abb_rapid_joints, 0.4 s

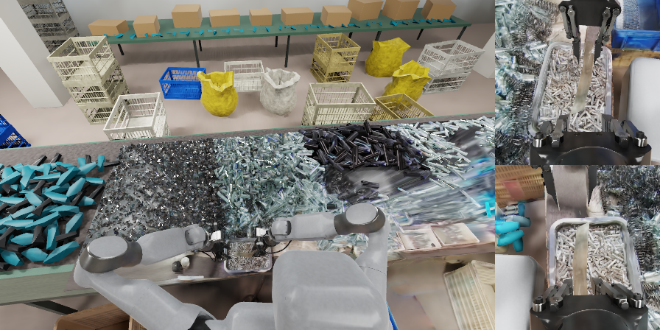R joints 37 72 -102 96 74 -22 -17, 403 80 82, -3 43 -90, 100 7 0, 26. L joints 120 31 -54 -112 -59 13 24, 385 192 120, 12 -44 -89, -98 -20 -3, 44. Camera -48 77 1264, 67 3 -74, 4 -100 -1
T_ROB_R: MoveAbsJ [37.4,71.7,-101.9,95.7,73.6,-22.0,-17.5], vmax, fine, tool0;
T_ROB_R: g_MoveTo 25.8;
T_ROB_L: MoveAbsJ [120.3,31.1,-54.5,-112.3,-59.1,13.2,24.0], vmax, fine, tool0;
T_ROB_L: g_MoveTo 44.1;

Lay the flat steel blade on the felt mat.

T_ROB_R: MoveAbsJ [37.2,74.6,-101.8,93.0,71.8,-20.5,-20.6], vmax, fine, tool0;
T_ROB_R: g_MoveTo 0.0;
T_ROB_L: MoveAbsJ [123.8,35.7,-56.5,-109.5,-59.6,11.8,25.3], vmax, fine, tool0;
T_ROB_L: g_MoveTo 44.3;
